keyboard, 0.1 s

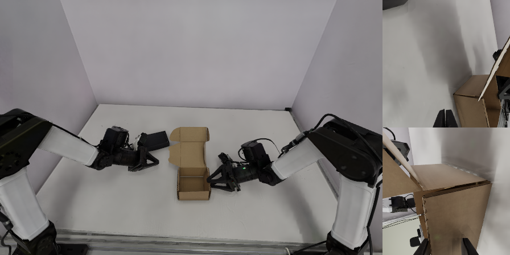R 84 624 414, -91 42 -3, 42 91 0, 30. L -130 614 496, 78 55 29, 61 -76 -23, 0. Camera 675, 1 66 75, 100 -1 0

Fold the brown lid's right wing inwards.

R> x1 L> d1 w2 i1 l1
